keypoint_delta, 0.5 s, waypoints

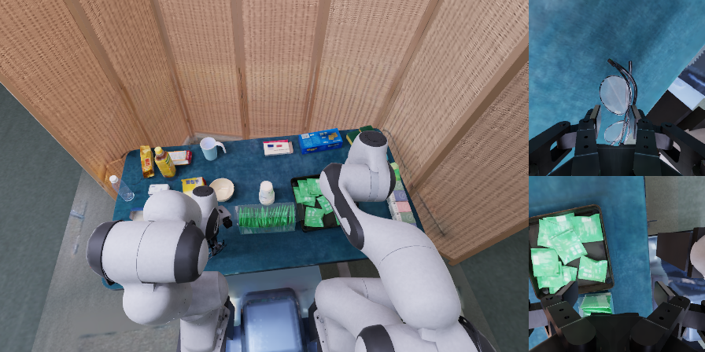R 263 898 470, 0 100 -2, -1 -2 -100, 85. L -237 1146 389, -5 96 -27, 63 -18 -76, 33. Camera 1215, -2 84 54, 100 2 0

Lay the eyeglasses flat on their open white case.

L346486600454506529508495487
